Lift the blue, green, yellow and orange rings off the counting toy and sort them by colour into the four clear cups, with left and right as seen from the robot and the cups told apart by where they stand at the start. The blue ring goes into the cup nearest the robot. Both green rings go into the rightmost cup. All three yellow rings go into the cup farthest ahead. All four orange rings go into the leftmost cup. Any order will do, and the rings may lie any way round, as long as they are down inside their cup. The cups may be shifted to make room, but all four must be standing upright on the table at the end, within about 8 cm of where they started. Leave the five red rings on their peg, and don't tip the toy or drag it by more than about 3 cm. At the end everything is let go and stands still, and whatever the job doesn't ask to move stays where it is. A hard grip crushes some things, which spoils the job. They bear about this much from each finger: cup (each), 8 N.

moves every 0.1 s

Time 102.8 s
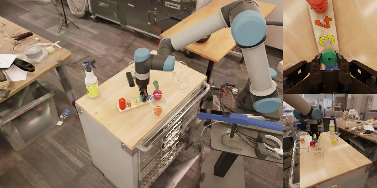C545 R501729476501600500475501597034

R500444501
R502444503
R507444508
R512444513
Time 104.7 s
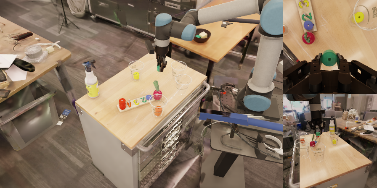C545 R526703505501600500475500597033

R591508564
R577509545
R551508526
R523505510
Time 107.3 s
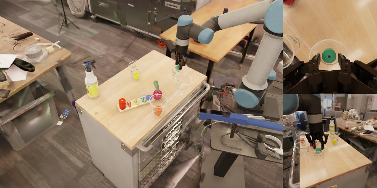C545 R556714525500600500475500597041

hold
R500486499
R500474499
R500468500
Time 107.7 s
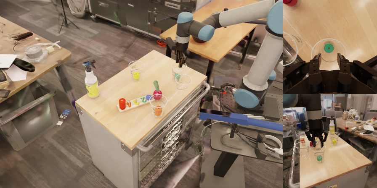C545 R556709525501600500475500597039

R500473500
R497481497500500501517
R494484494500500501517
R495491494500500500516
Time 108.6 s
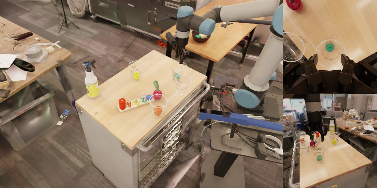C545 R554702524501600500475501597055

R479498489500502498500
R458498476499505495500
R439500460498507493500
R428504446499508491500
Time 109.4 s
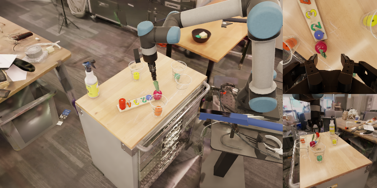C545 R514705488518598500490502599055

R474512454503504495500
R489507478502502497500
R498503494
R500502500
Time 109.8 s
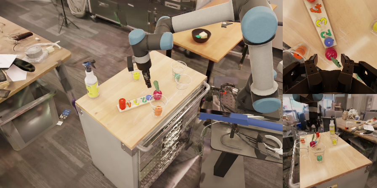C545 R510707480521598502493500600055

R500502500
hold
hold
hold
R499517500
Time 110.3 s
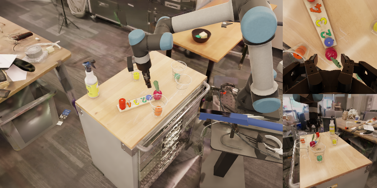C545 R509708480521598502493500600055

R499553501
R502586500
R505581500
R505543500
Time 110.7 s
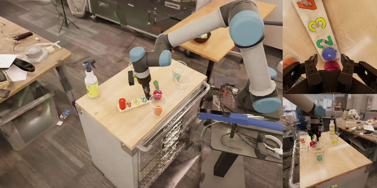C545 R510732480521598502493500600055

R502512500
hold
hold
hold
R501500500500500500469
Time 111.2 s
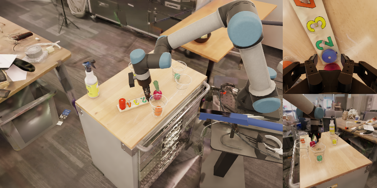C545 R510734480521598502493500600055

R500500500500500500469
R500500500500500500470
R500499500500500500486
R500500500500500500491
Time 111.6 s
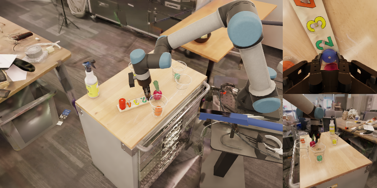C545 R510734480521598502493500600033

R500499500500500500491
R500495500500500500491
R500490500
R500473500
R499459500
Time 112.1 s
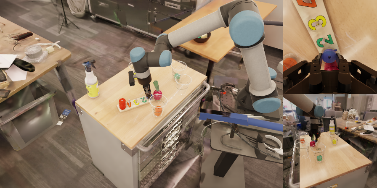C545 R511731480522598501493500600033

R499448501
R498448501
R499448501
R498448500
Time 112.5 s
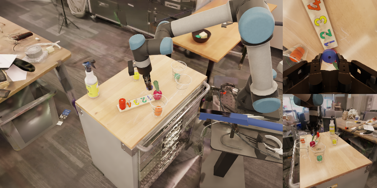C545 R511713480522598501493500600033

R499465500
R499483500
R500497500
R499497500
R499497500
R499497500
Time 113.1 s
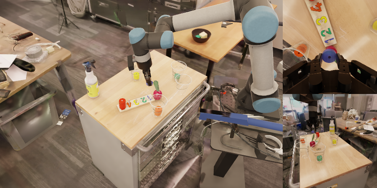C545 R510705480522598502493500600033

R500498500
hold
hold
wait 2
R505498503500500501490
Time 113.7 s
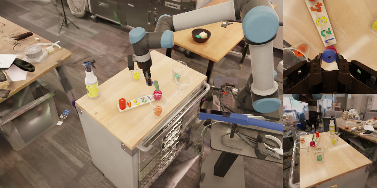C545 R510705480521598502493500600033

R519493511499500503490
R538487521498500505490
R558485527498500507490
R571488527498500509490
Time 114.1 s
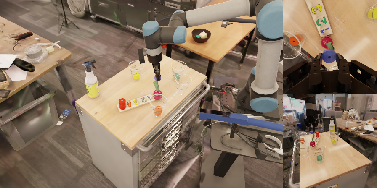C545 R525701487515599500493501600033

R579493524499500510490
R577500518500500510490
R570506511501500509490
R556510505501500507490
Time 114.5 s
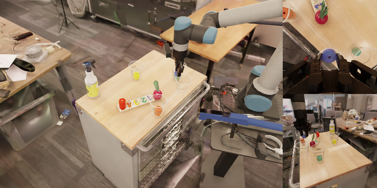C545 R552701493503600500493500600033

R536509502500500505490
R516505501
R504502501
hold
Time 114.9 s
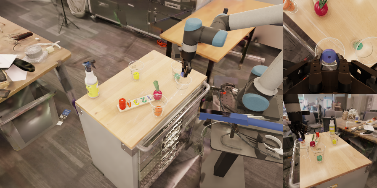C545 R558702493500600500493500600033

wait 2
R499514501
R500537502
R501547502
R502531501
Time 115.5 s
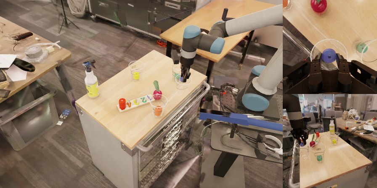C545 R558712494499600500493500600033

R501510500
hold
hold
hold
R500501500500500499514
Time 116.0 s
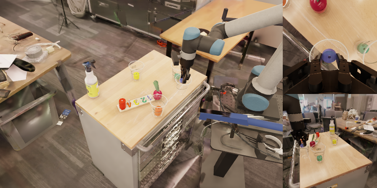C545 R559714494500600500493500600033

R500501500500500499506
R500500500500500500506
hold
R500486500
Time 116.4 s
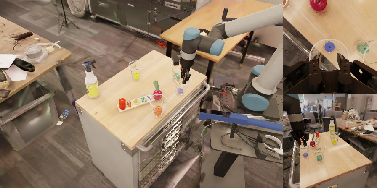C545 R559714494500600500493500600039

R500473500
R499458500
R499454500
R499451500500500500517
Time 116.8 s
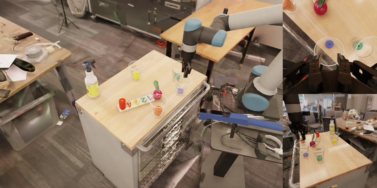C545 R559703494500600500492500600039

R500452500500500500517
R499460500500500500540
R499468500501500501532
R499482500501500501528
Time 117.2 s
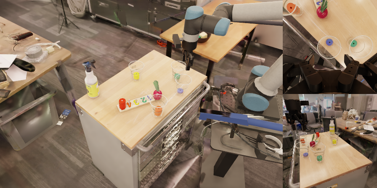C545 R558688494501600500492501600070

R500491500500500501515
R500498500
R500498500
R500498500
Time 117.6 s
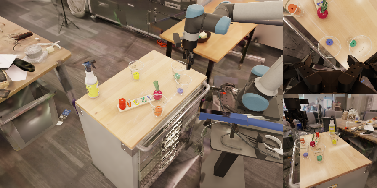C545 R559687494500600499492501600085

R500498500
hold
hold
hold
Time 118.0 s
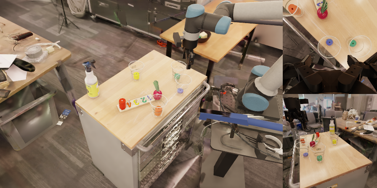C545 R559686494500600500492500600085

hold
hold
hold
hold
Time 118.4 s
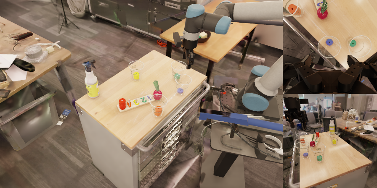C545 R559686494500600500492500600085

hold
hold
hold
hold
